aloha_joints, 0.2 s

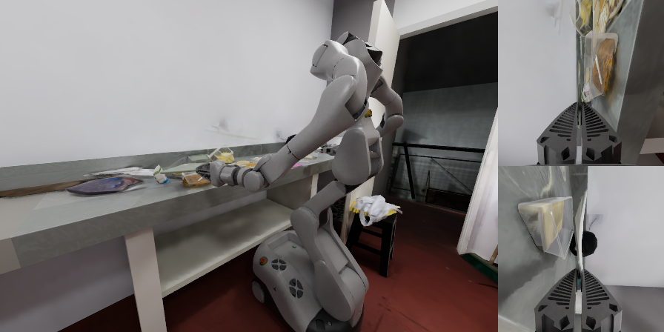R joints -110 -47 2 -91 -26 -21 -38, 438 -645 93, 89 -46 -5, 5 -1 100, 11. L joints 126 33 -23 -88 47 -11 39, 341 597 104, 97 22 -6, -6 -1 -100, 7. Camera -410 910 300, 76 -61 -22, -63 -78 0
[2.197, 0.581, -0.395, -1.539, 0.813, -0.187, 0.684, 0.06, -1.925, -0.812, 0.043, -1.586, -0.456, -0.371, -0.661, 0.09]

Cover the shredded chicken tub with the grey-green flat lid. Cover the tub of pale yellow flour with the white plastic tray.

[2.183, 0.618, -0.349, -1.590, 0.863, -0.203, 0.671, 0.00, -1.838, -0.819, -0.030, -1.491, -0.479, -0.285, -0.678, 0.00]
